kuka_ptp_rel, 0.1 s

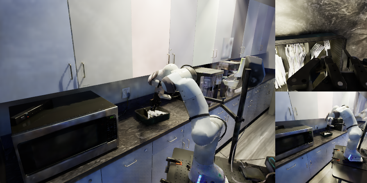R joints -24 33 -40 -95 43 113 -40, 426 -511 353, 26 20 -94, 60 73 32, 30. Camera 111 872 999, 30 -90 -32, -95 -32 0

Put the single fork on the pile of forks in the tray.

PTP_REL {A1 -0.55, A2 2.24, A3 0.87, A4 1.80, A5 0.77, A6 0.62, A7 0.28}
GRIP(31.1)
